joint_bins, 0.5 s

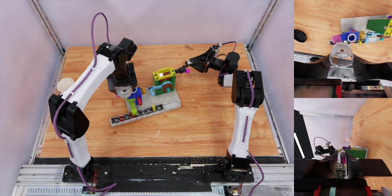R joints -6 137 80 63 -69 94, 512 -185 149, 44 90 4, 6 1 -100, 25. L joints -29 105 108 -80 -10 -41, 316 136 205, 26 6 -96, 23 -97 0, 66. Camera -179 3 955, 51 4 -86, 1 -100 -4

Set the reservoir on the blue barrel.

128 128 128 128 128 128 72 127 160 164 109 130 104 165
